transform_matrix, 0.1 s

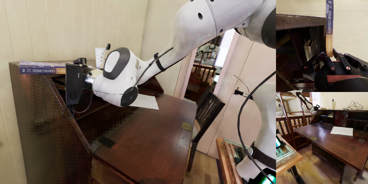R 826 164 269, 97 -25 -1, 1 0 100, 30. Camera 347 590 417, 33 -88 -33, -91 -40 15
matrix: 0.255 0.005 0.967 0.826 0.967 -0.004 -0.255 0.164 0.003 1.000 -0.006 0.269; gripper: 0.030

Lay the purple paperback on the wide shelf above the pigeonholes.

matrix: 0.257 0.004 0.966 0.824 0.966 -0.003 -0.257 0.164 0.002 1.000 -0.005 0.285; gripper: 0.000
